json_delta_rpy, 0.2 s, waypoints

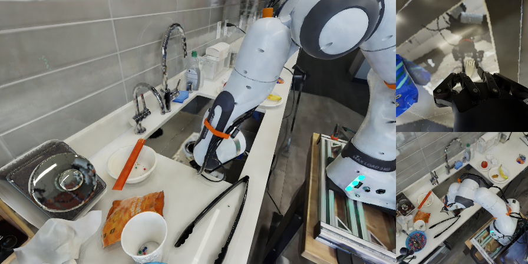R 509 91 20, 14 -7 -99, 42 91 -1, 44. Camera 272 637 677, 35 -72 -60, -88 -48 6

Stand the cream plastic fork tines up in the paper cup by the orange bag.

{"arm": {"position": {"x": 7.6, "y": -2.1, "z": -23.7}, "rotation": {"roll": 0.2, "pitch": -0.4, "yaw": -0.8}}}
